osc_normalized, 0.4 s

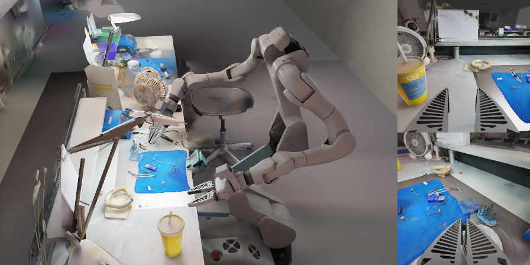R 593 -114 54, 52 62 -59, 77 -64 0, 7. L 426 392 112, 91 -5 -40, -5 -100 1, 61. Camera 516 1569 1246, -8 -82 -56, -99 10 0

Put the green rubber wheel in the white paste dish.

[0.127, -0.175, -0.013, 0.008, -0.009, -0.153, 0.91, 0.100, -0.274, -0.048, -0.003, 0.016, -0.138, 0.36]
